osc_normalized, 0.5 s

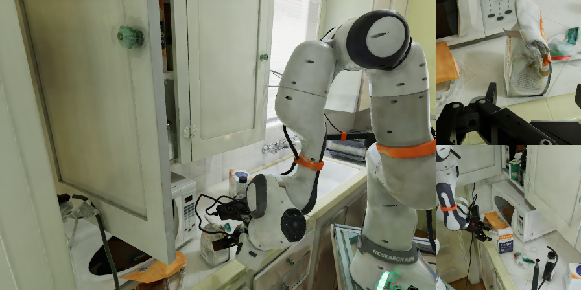R 435 19 138, 58 -50 -65, -67 -74 -2, 83. Camera 251 682 684, 30 -91 -30, -95 -31 0

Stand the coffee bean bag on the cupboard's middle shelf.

[-0.001, -0.001, -0.002, -0.001, -0.001, 0.003, -1.00]
